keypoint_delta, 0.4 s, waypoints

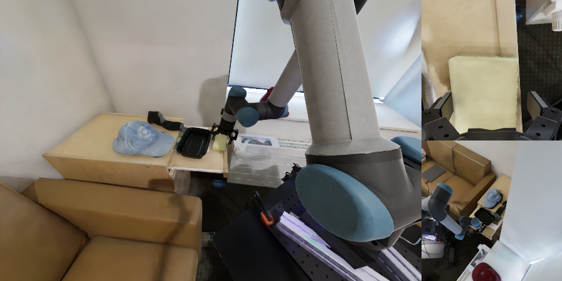R 88 520 626, -15 99 2, 98 15 -16, 81. Camera 500, 3 64 77, 100 -5 0

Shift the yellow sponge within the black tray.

R485496503549517494525486498
